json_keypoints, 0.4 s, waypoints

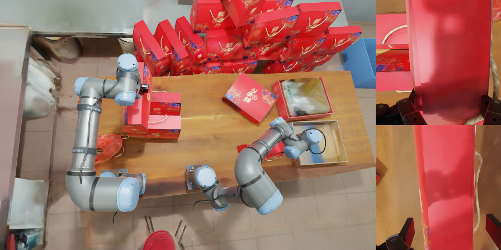R 165 -805 292, 0 0 -100, -99 -13 0, 88. L 456 99 492, 0 0 -100, 7 100 0, 69. Camera 13 -13 1515, 24 -15 -96, -6 -99 13
{"right": {"points": [164.9, -805.4, 412.5, 218.4, -798.3, 292.6, 111.7, -811.9, 292.4]}, "left": {"points": [455.2, 98.8, 611.8, 459.1, 143.5, 491.9, 452.4, 54.7, 491.7]}}

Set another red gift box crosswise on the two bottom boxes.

{"right": {"points": [165.0, -805.4, 412.7, 218.5, -798.3, 292.7, 111.8, -812.0, 292.6]}, "left": {"points": [455.3, 98.8, 610.0, 457.8, 123.7, 490.1, 454.0, 74.4, 490.0]}}
